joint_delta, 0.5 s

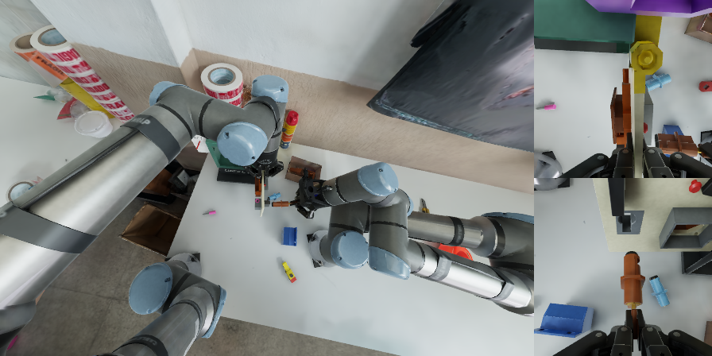R joints -26 -25 -150 -69 96 -16, 184 -159 178, 8 43 -90, 99 -15 2, 7. L joints -122 -89 -101 -93 85 -22, 274 -49 237, -24 4 -97, -15 -99 0, 8. Camera 69 6 762, 37 -13 -92, -15 -99 7

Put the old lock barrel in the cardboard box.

R449458510526509458493 L500500500500500500492
